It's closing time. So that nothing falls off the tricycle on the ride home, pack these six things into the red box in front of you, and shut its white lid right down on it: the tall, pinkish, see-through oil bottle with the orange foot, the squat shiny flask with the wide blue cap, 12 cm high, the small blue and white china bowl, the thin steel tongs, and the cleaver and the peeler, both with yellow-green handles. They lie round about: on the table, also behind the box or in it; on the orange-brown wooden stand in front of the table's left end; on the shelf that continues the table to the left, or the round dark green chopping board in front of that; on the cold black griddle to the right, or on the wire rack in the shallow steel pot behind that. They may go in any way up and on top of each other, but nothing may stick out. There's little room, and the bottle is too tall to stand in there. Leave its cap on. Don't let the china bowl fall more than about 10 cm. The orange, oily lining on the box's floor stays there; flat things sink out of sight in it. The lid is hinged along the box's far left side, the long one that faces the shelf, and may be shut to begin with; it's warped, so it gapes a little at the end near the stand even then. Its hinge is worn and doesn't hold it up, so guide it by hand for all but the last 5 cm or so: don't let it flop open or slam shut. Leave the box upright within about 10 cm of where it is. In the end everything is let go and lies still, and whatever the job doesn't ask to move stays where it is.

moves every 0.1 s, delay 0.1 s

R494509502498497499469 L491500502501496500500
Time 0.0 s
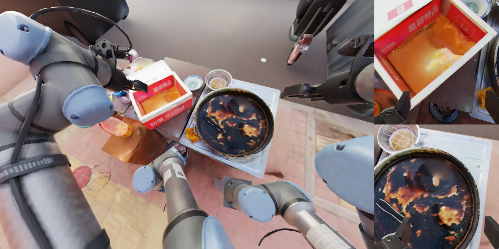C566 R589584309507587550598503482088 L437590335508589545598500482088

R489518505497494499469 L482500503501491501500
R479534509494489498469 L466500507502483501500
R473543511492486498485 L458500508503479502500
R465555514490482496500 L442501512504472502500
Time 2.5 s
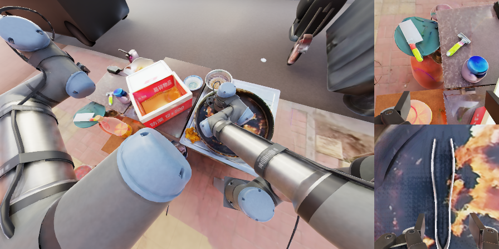C566 R536674331500600500572500570056 L356589351446579530549500587088

R499539499
R500530499
R501515499
R501507499
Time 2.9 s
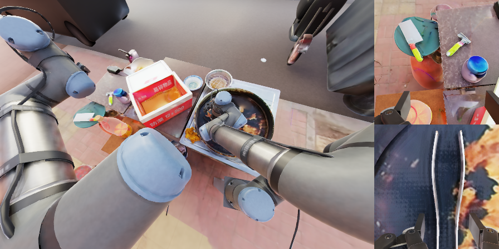C566 R535687331500600500572500570056 L356589351446579530549500587088

hold
hold
R500500499500501500460 L491509501499499498468
R500500499500501500460 L482518501499497496468
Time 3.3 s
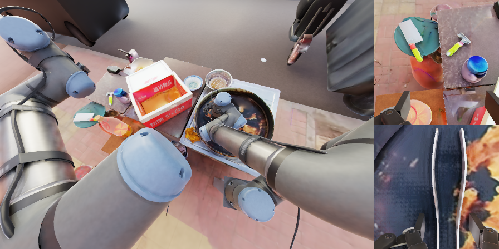C566 R535688331500600500572500570056 L356590351447579530549500587087

R500500500500500500460 L465534502498495493470
R500499501500499500460 L456543503497493491487
R500499500500500500468 L446553505497492489500
R500500500500501500468 L443556505497491488500
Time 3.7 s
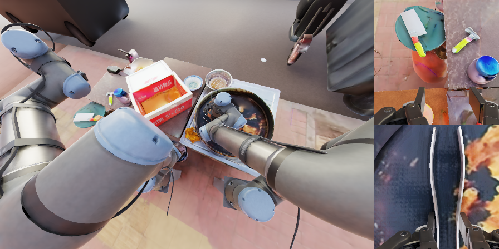C566 R535688331500600500572500570032 L343602352452584525543498590056

R499487501500500500468 L441559504497491488500
R498475502 L441558504496491488500
R487456508501495500490 L441559504496491487500
R476448514501491500490 L441559505496491487500
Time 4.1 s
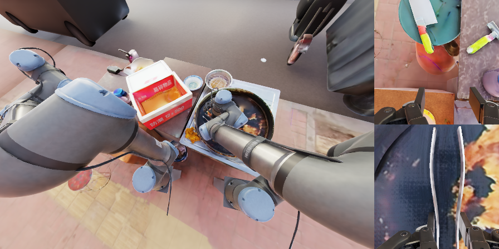C566 R535682331500600499571500570032 L322623354463592516532496595056

R465438521501487500490 L441559505496491487500
R463435522500486500490 L442559504496491488500
R458435525500484500490 L442559504497491488500
R456438526500482500490 L442560504497492488500
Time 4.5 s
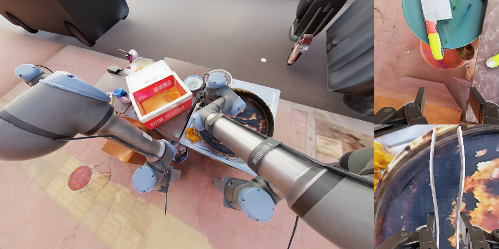C566 R523660338500600500560500580033 L301644356477597508521497598056

R449448530500476500490 L441559504497492487500
R444456533500471500490 L441559504496492487500
R438473536500465500490 L445554504497492489500
R436484538500462500490 L449551504497493491500
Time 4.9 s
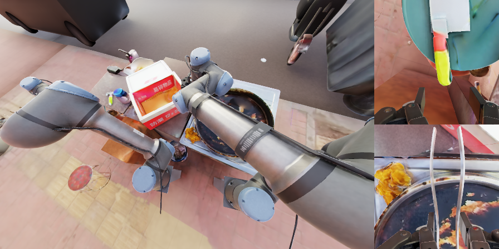C566 R504641349500600501532500595033 L279665358492600503511498599056

R433497539499461500490 L462538502498495494500
R432499540499461500490 L471528501498497495500
R431502540499465499490 L487513499499498497500
R432502540500468499490 L493506499
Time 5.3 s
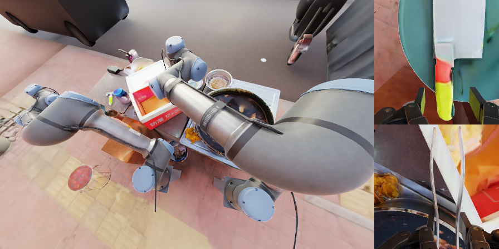C566 R480639364500600500484500599033 L266678360500600500505500600056

R438502537500476500490 L500502498
R444502533500480500490
R459502524500487500490
R469502517500490500490
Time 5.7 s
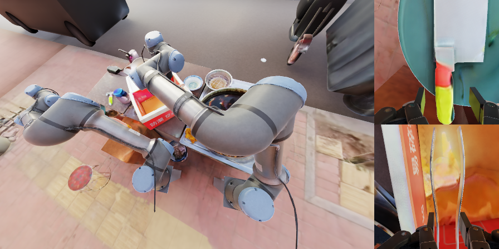C566 R458639377500600500455500589033 L265679359500600500504500600056

R486502508500495500490
R493501503
R499502499
hold
